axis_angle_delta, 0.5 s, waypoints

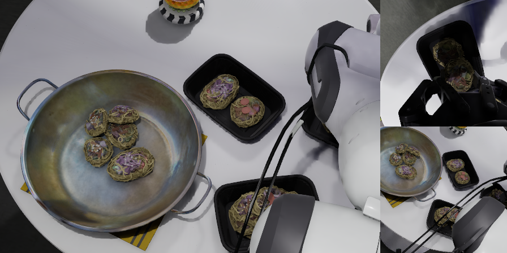R 448 -595 95, 2 -2 -100, -12 99 -2, 57. Camera 141 -13 1105, 40 -25 -88, -53 -85 0

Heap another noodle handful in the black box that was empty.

position: 0.2 -0.1 -0.4; rotation: -0.55 -0.77 0.32 0.3; gripper: 7.1
